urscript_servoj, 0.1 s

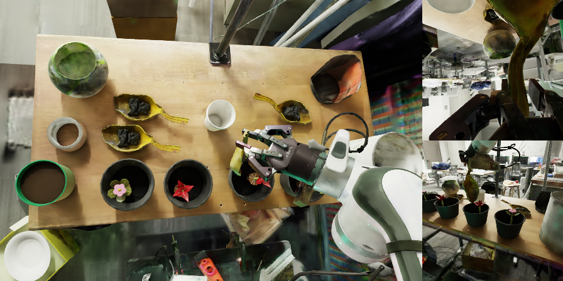R joints 4 -13 -23 -134 66 117 -107, 539 18 298, 43 77 -48, -83 54 12, 27. Camera 444 211 842, 16 -21 -97, -2 -98 21
servoj([0.0768, -0.2212, -0.3950, -2.3441, 1.1520, 2.0369, -1.8749])
rq_move(175)

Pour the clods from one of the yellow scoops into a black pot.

servoj([0.0957, -0.1114, -0.3422, -2.1540, 0.9962, 2.0584, -1.7319])
rq_move(254)
